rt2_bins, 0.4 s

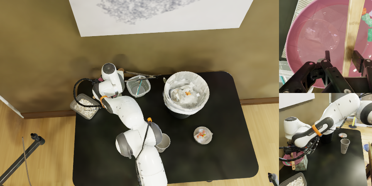R 788 303 166, 25 10 -96, 61 75 24, 45. Camera -23 97 1602, 46 0 -89, 0 -100 0

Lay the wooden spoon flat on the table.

0 128 128 128 128 128 128 129
